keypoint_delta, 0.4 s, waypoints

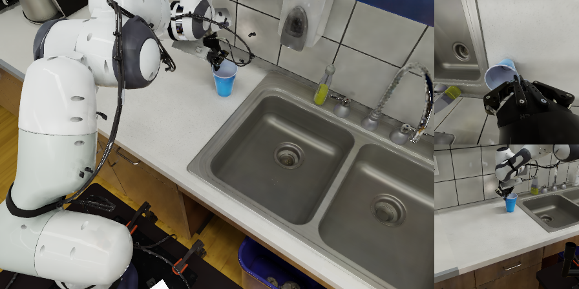R -6 803 879, 20 98 7, -81 13 57, 9. Camera 1098, 0 83 56, 100 0 0

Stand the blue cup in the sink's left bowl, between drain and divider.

R499493502493501506507499496
